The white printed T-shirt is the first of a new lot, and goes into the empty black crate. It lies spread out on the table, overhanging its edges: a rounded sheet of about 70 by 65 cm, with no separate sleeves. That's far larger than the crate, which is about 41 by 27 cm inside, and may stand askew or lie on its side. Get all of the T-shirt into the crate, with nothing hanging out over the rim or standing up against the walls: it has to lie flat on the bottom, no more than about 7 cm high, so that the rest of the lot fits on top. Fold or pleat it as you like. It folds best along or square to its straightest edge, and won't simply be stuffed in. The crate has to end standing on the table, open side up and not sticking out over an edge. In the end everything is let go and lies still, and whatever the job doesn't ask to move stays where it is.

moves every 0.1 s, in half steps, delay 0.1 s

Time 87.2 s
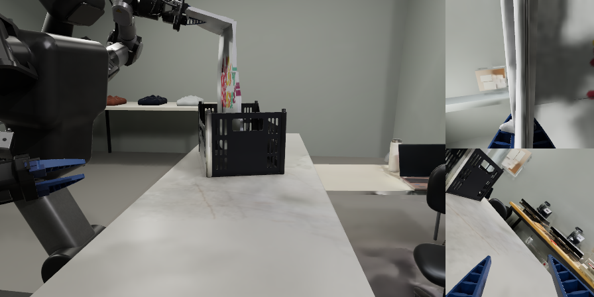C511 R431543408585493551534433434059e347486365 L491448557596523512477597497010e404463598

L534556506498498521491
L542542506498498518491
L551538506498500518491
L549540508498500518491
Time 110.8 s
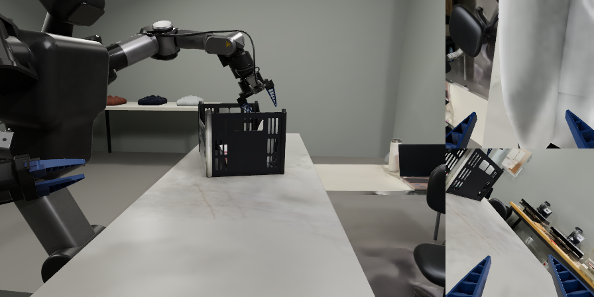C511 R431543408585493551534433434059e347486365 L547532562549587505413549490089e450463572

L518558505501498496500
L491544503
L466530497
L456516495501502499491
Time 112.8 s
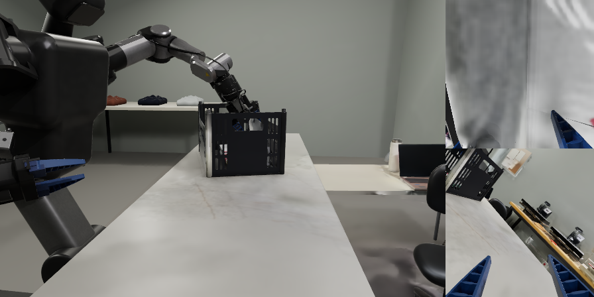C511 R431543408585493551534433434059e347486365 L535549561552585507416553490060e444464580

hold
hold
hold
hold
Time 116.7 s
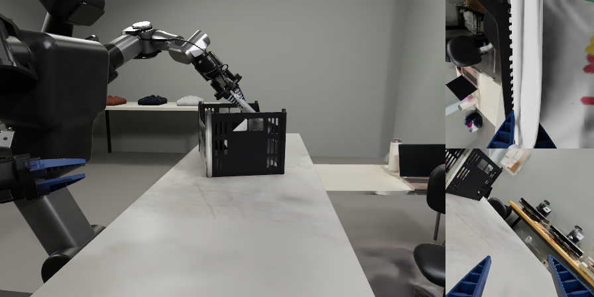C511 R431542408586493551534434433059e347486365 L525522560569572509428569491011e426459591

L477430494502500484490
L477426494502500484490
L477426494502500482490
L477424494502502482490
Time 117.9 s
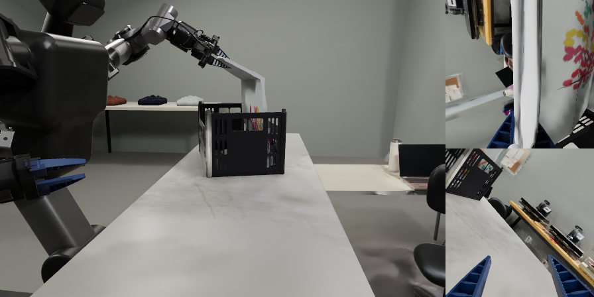C511 R431542408586493551534434433059e346486366 L512482558588546511454589495011e410462597

L485420496502500482490
L485420496502500482490
L485420496502502484490
L492450497502502490490
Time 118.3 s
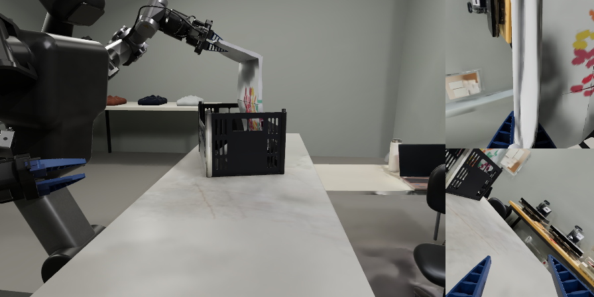C511 R431542408586493551534434433059e346486366 L509467557592537512464593496011e409462597

L492448500500500489490
L489436500502500484490
L489418497500500480490
L490418498502500482490
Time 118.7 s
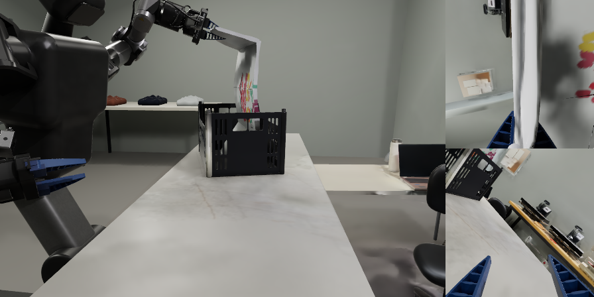C511 R431542408586493551534434433059e346486366 L507456558595528512472596496011e409461597

L492418497503500480490
L493418498502500479490
L493418498502500479490
L496416499502500479490
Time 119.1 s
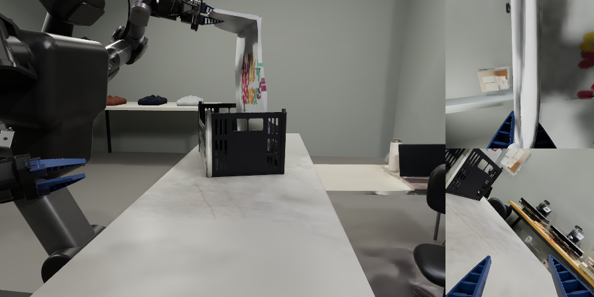C511 R431542408586493551534434433059e346486366 L506443557598517512483599498011e409460597

L496424499503500480490
L496450499502502487490
L497458497500502489490
R501500501 L497458497502500487490
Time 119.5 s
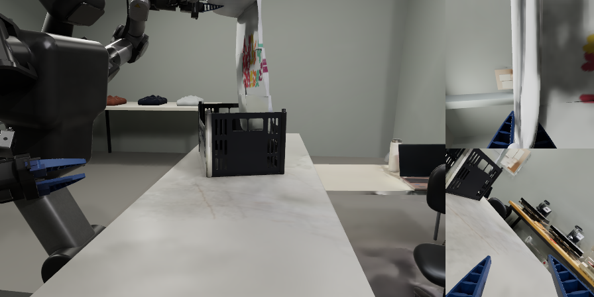C511 R431542408586493551534434433059e346486366 L506431558599506513494600499011e410459596

L497458497502500487490
R501498501 L497464497500502492490
L497470497500502492490
R501498499 L497474497502500493490
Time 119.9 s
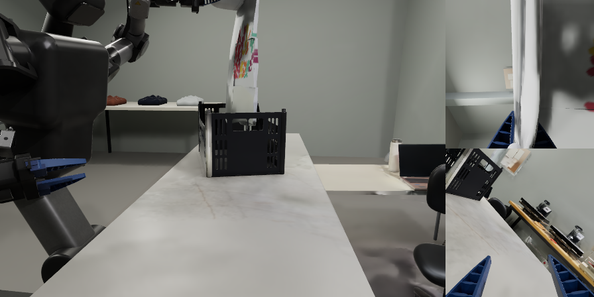C511 R432542408586493551534434433059e346486366 L505424558599499513501600500011e411458595

L497480497
L497480497500500494490
L497480500500502494490
R501500501501500501500 L497482497500502494490
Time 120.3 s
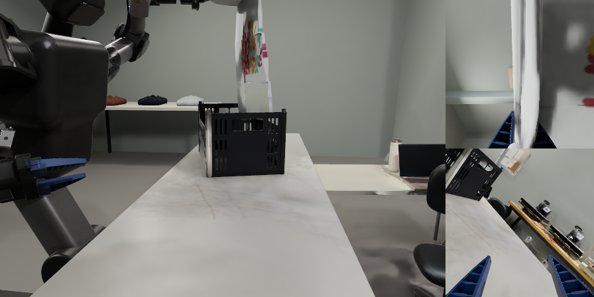C511 R432542408586493551534434433059e346486366 L505421557599497512503600501011e411458595

L497482500
L497486500
L497492497
L497494497
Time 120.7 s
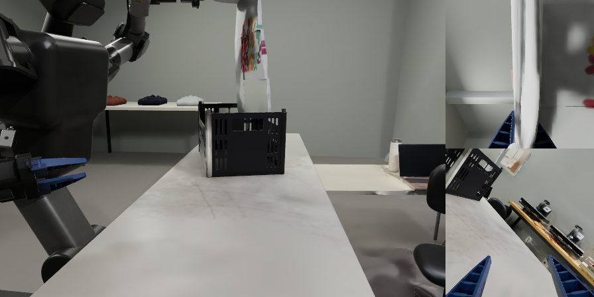C511 R432542408586493551534434433059e346486366 L505420557599496512504600500011e411458595

L499494499
L499494499
L499494499
L499496499
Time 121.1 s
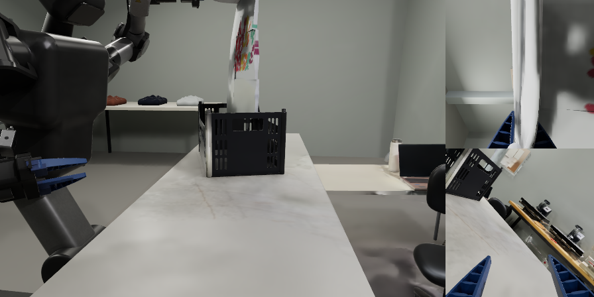C511 R432542408586494551535435433059e346486366 L505419557599495512505600500011e411458595

hold
hold
hold
hold
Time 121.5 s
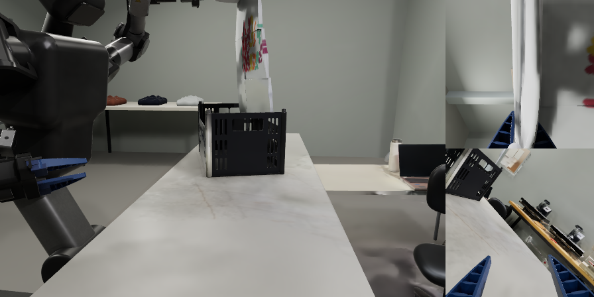C511 R432542408586494551535435433059e346486366 L505419557599495512505600500011e412458595

hold
R504498499503498500500 L497468500502500490490
R508496500506498503500 L496438499503500480490
R511494500504498504500 L496424499503500477490
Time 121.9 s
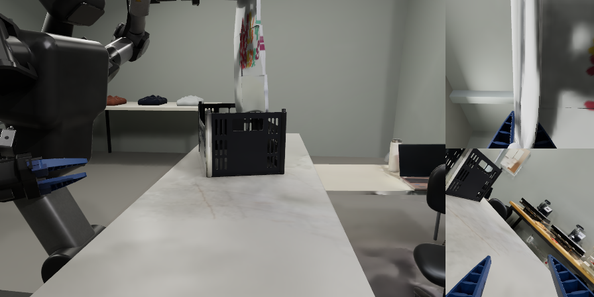C511 R433542408586494551536436432059e347486365 L504413557598488512512599502011e412457595

R507494502 L499456499502500487490
R513492502506498503500 L497458486502502487490
R518490502510498507500 L495446472502506482490
R523486503510498507500 L493440467502508479490
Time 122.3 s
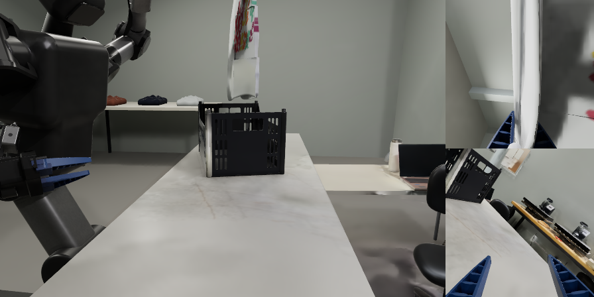C511 R435540408586495551539441429059e349484364 L504402554596476510524597503011e413455593

R517488503508498506500 L496464453502512487490
R516490502507498504500 L498484435500516494490
R516492502507500504500 L497490425499518496490
R516492502507500504500 L498494424500518497490
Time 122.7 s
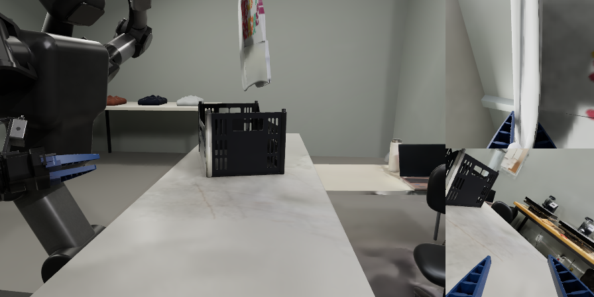C511 R439539408585495552542447426059e352482362 L503396543595469500531595500011e416453591

R514490503506498503500 L500496425501518499490
R514490503506498503500 L498498424500518497490
R514492503507498504500 L498500424499518499490
R514492503506498506500 L498500424501518499490
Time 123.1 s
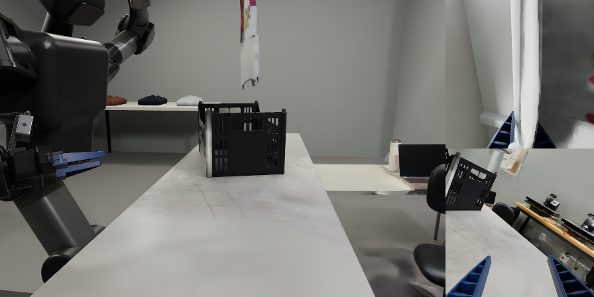C511 R441537409585496552544453424059e355481362 L502395527594467488533594495011e419449588

R516490502504498504500 L501500426501518499490e507478482
R507494502e497498500 L502500456500510500490e500484489
R507496502504500501500e494502503 L501498458500510500490
R513492499506500503500 L501498443499514499490
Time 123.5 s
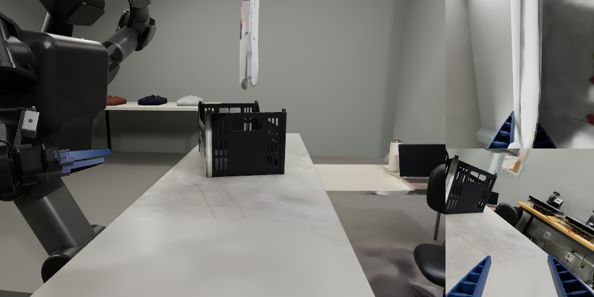C511 R443536409585496553546456423059e356479361 L502395517592466480533594493011e421446585

R516490502507500504500 L501502426501516499490
R514492503507498504500 L503502428500516500490
R513492502507498504500 L503500428499518499490
R514490500504498504500 L503500428499518499490
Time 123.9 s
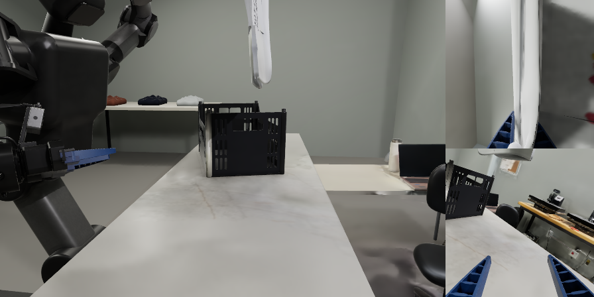C511 R446535409585497553548462421059e359478360 L501394500587464467534593487011e424443580

R514490503506498506500 L503502428501516499490
R514492503507498504500e504496499 L503504428501518499490
R514492503507500504500e501500499 L503506428500518500490
R520488500507500504500 L501518432501518501490
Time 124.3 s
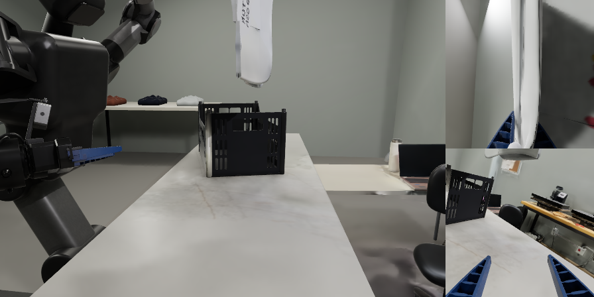C511 R449533410585498553550468419059e362476360 L501394485582463456533593483011e428440576

R521486502510498507500 L500530434504522504490
R523488503510498507500 L500536436504522504490
R521488505510498507509 L498548449504520507490
R524486505511498509509 L496560456507520507490
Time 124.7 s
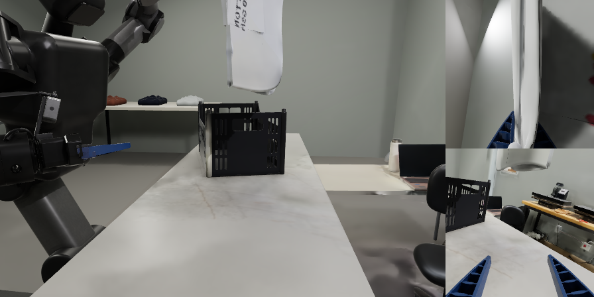C511 R454531410584498554552477418062e365474359 L500400472574466442528594481011e432441573

R525484503511498509506 L496564462508520509490
R524486505513498507508 L498566469508520509490
R524486505513498507507 L498568472507520510490
R523486503510496507500e497500500 L499566476507518510490
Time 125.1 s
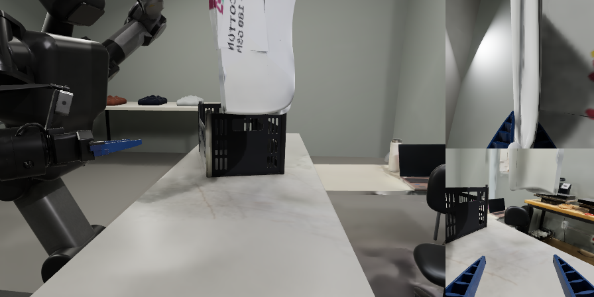C511 R458528411584499555554489417074e367472359 L498413464566474429520596482011e433443575

R516488502506498503500e493502501 L500544486504510507490
R514490497504500501506 L502534490504508504490
R513492499506500503506 L499532487503510503490
R513490499504500501500 L500534489503508506490
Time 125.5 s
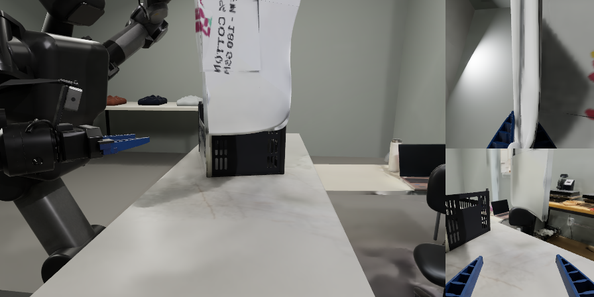C511 R461527411583499556556495417079e367472359 L497421460560478423515598484011e435446576

R511492500503500503500 L502530493503506506490
R510494502 L503524494503504503490
R506494500503500500500 L504520496501504501490
R504496499 L501514496
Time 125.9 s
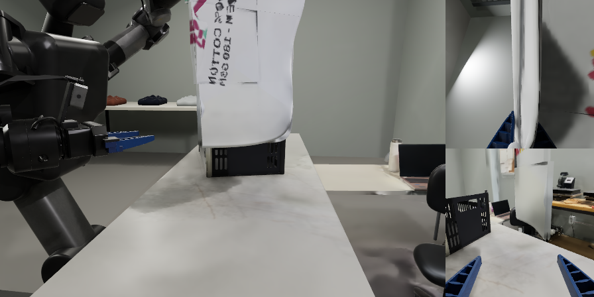C511 R463526411583499556556498417079e367472359 L496425458557481420513598485011e436447576

R506496500501498501500 L501514496501502504490
R506496500 L501514496
R504496499501500501500 L501512496501504501490
R503498497 L503512497
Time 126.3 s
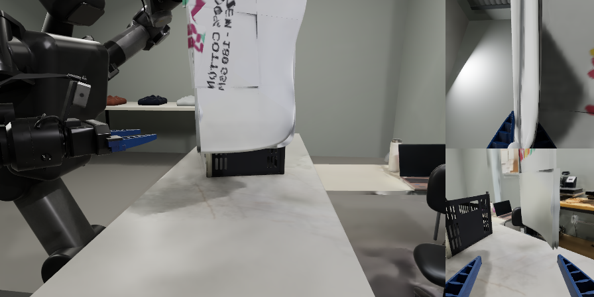C511 R464525412582500557557500418079e368472359 L496428457555482419512598486011e436448576

R503496497 L504508501
L506504503
L504502501
L504502501
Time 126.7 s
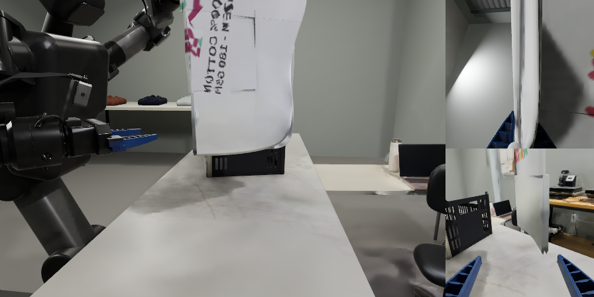C511 R464525411583500556556500417079e367472359 L496429457554482418511598486011e437448576

L503502503
L503502503
hold
hold
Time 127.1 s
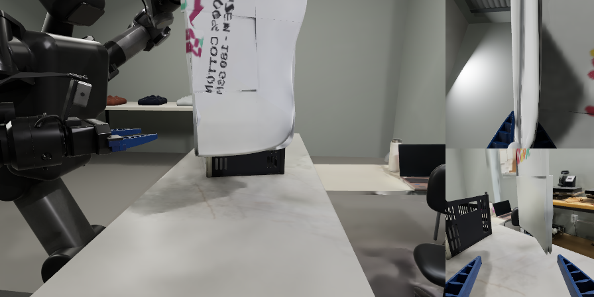C511 R464525411583500556556500417079e367472359 L496429457555482418511598486011e437448576

hold
hold
hold
hold
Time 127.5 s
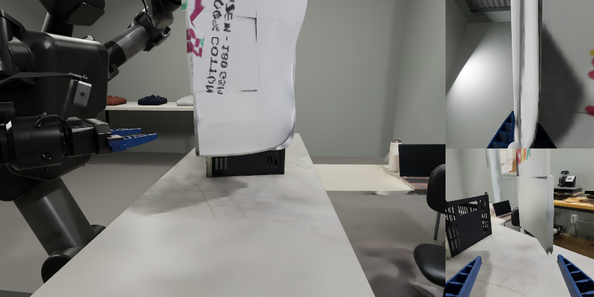C511 R464525411583500556556500417079e367472359 L496429457555482418511598486011e437448576

hold
hold
hold
hold
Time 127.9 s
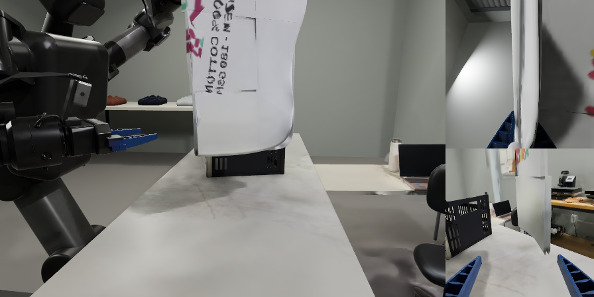C511 R464525411583500556556500417079e369472359 L496429457555482418511598486011e437448576

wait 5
R528492495
R555482491
R552480497
R554482501
R565482504
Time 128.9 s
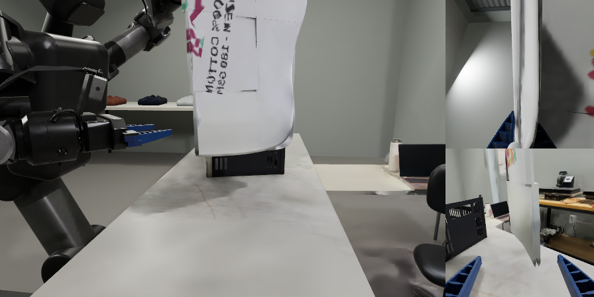C511 R473522409583500556556501417079e375470358 L496429457555482418511598486011e437448576

R547488508
R544492519499498499493
R552494525499500499493
R535498525499498499495
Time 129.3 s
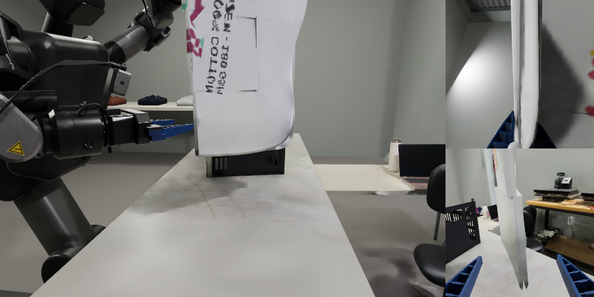C511 R485519412583499555555500417074e389466360 L496429457555482418511598486011e437448576

R528500523500498500493
R532502522500500500493
R534498526
R518502516
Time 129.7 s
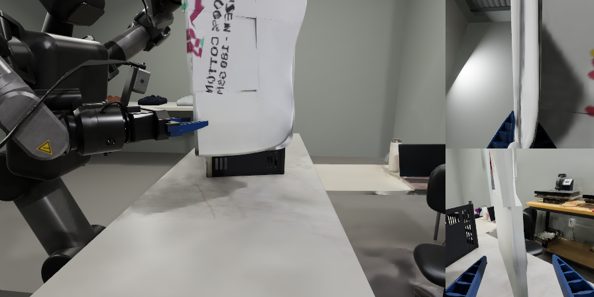C511 R491519415583499555555500417068e397464362 L496429457555482418511598486011e437448576

R515500513500498500493
R518500513500500500494
R517500514
R514500512
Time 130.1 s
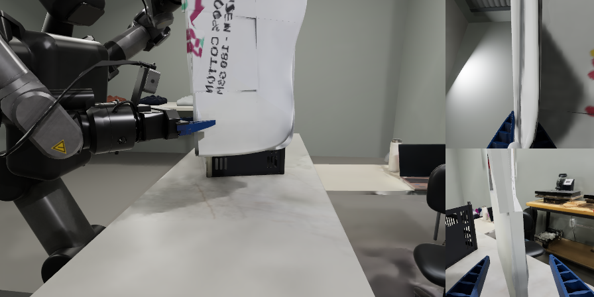C511 R495519418583499556556500417062e403464363 L496429457555482418511598486011e437448576

R511500509
R511500509
R511500509
R511500509
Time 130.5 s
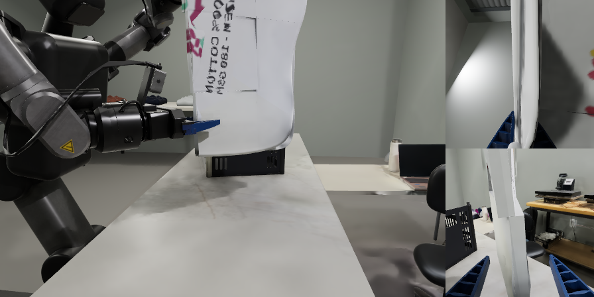C511 R497519420583499556556500417062e405464364 L496429457555482418511598486011e437448576

R508500506
R504500504
hold
hold
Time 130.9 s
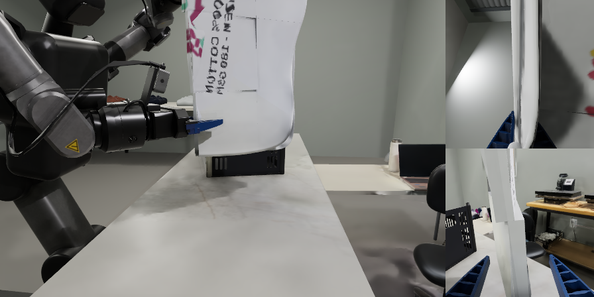C511 R498519420583499556556500417062e406464365 L496429457555482418511598486011e437448576

hold
R500500503500500500460
R501500501500500500460
R500500503500500500460
R500500500500500500471
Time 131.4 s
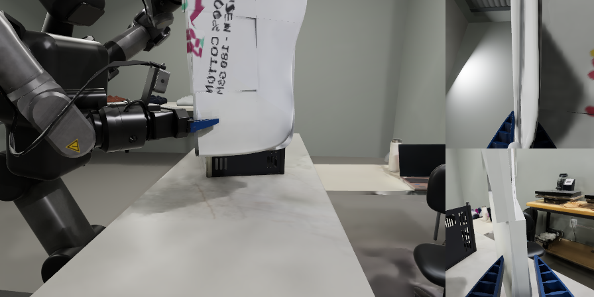C511 R498519421583499556556500417017e406464365 L496429457555482418511598486011e437448576

R500500500500500500484
hold
hold
hold
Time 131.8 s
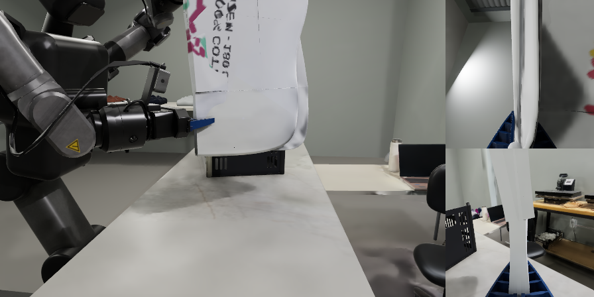C511 R498519421583499556556500417002e406464365 L496429457555482418511598486011e437448576

hold
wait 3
R494502508513498510499 L510508487501500504490
R487502518524498519499 L519518476504500507490
R484500524528500520499 L522524468504500504490
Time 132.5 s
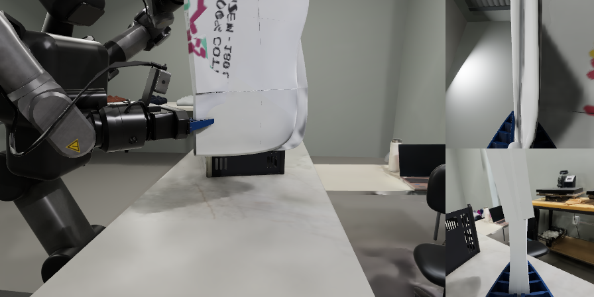C511 R497520422583500556556511418002e406464365 L498430455556484419509599487011e438448574

R484498521529500519499 L517526466504502504490
R484498524531500520499 L519532465504502504490
R484498524531500520499 L519534465506502503490
R484498527529500519499 L519540465507502504490
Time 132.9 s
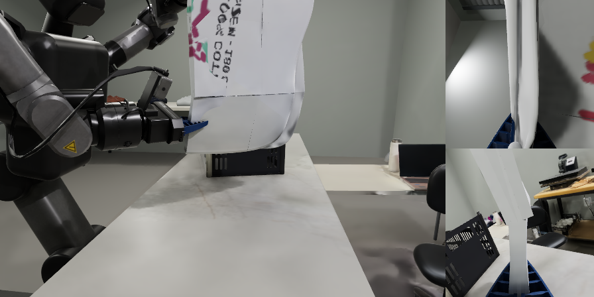C511 R494521426583501556553534422002e406464365 L502434450556486418507599489011e442448570

R485498525531500517499 L519544465508500506490
R481504527529500519499 L517546466507500504490
R481506529529500519499 L519548468507502504490
R481506529531500520499 L522552468508502506490
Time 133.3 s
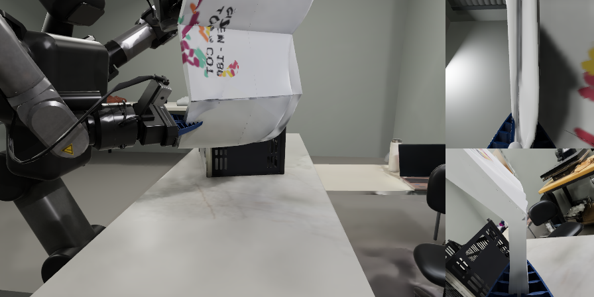C511 R490521432583501556545559433002e407465365 L506443443556492418504600494011e448448563

R481508529531500520499 L520554466508500506490
R481510529531500520499 L517560466510500507490
R480512531531498520499 L517564469510500507491
R481512529529498519499 L517566472510502507490e527526474
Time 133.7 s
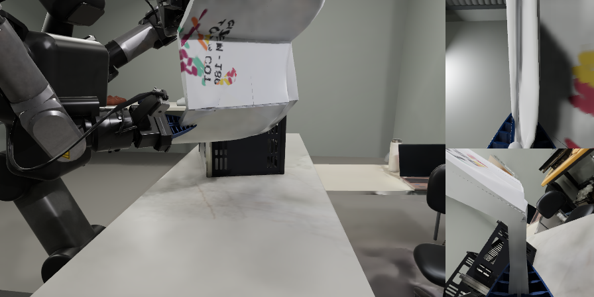C511 R486524437583501556534578448002e410468366 L510453437556500417500600499011e452451557

R484512527529500519499 L515570472510502507491e529530475
R483514525531500520499 L513572473508500509491
R483514525531500520499 L512574475510500507491
R490508515517500512499 L507548485507502504491
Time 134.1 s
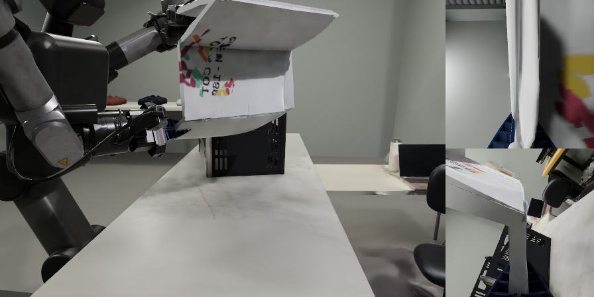C511 R483527442583501556522592466002e414471367 L513467432556507418495600506011e456455553

R491508514517500512499 L506550489507502504491
R493510515525500515499 L506562483508502506490
R491510514518500510499 L504556487508500506491
R493510513517500512499 L503556489508500506491
